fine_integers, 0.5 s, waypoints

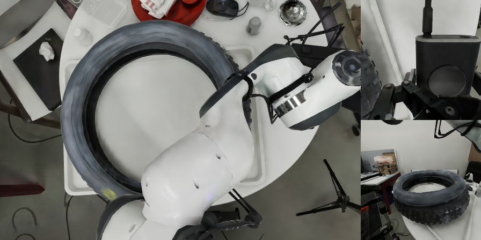R 600 -397 135, -1 -3 -100, -15 -99 3, 80. Camera 459 -137 1045, 9 9 -99, 1 -100 -9
59971,-39687,13485,31016,-2296,-100,7969

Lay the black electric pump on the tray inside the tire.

59464,-36675,22130,31182,3948,-139,3968
